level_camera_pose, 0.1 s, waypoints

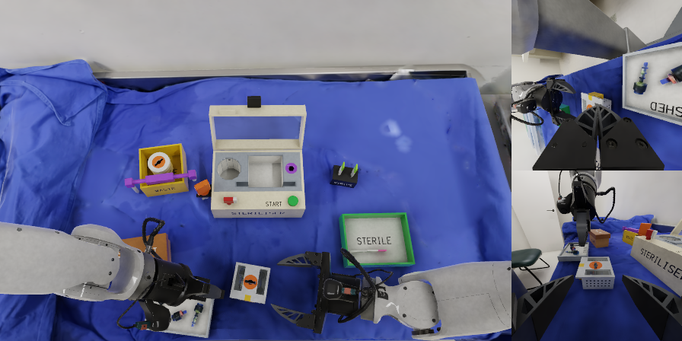R 50 782 67, -95 27 17, 18 0 98, 77. L -73 756 50, 69 71 -12, -70 70 12, 0. Camera 825, 0 93 37, 100 0 0
R513696267405527517518500598077 L482689262569571488430570512000

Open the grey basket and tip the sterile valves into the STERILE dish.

R512696267405527517518500598078 L482689263570570488431571512000
